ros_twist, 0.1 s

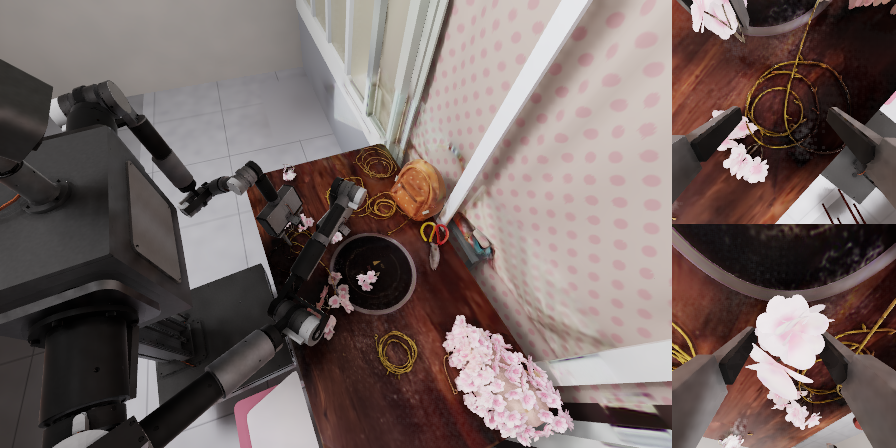R 515 31 63, -1 3 -100, -86 -51 0, 47. L 385 77 99, 21 -28 -94, -79 -62 0, 77. Camera 315 -433 971, 21 48 -85, 92 -40 0

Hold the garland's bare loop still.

right_twist: {linear: {x: -0.003, y: -0.008, z: -0.006}, angular: {x: 0.03, y: 0.07, z: 0.07}}
right_gripper: {position: 0.036}
left_twist: {linear: {x: -0.009, y: -0.001, z: -0.014}, angular: {x: 0.00, y: 0.00, z: 0.00}}
left_gripper: {position: 0.072}
